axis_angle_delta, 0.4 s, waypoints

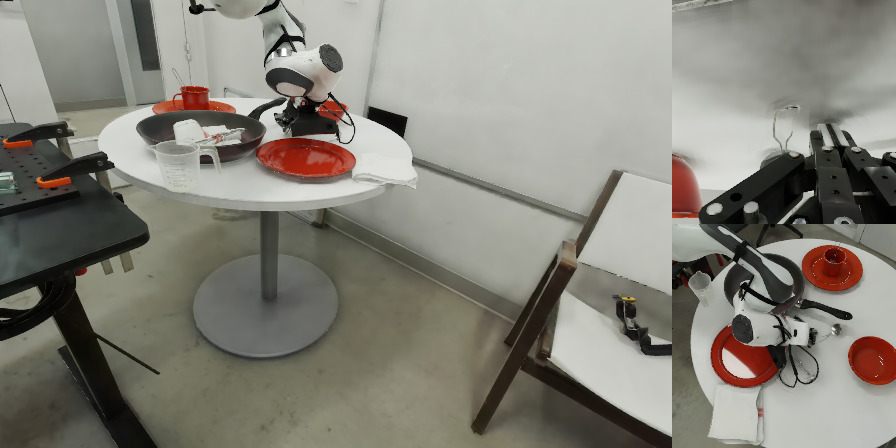R 764 22 15, 24 66 -71, -94 34 1, 3. Camera 29 -756 340, 69 50 -53, 64 -76 11

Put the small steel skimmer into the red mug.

position: 1.6 -0.8 2.1; rotation: -0.90 0.36 -0.24 8.3; gripper: 3.6
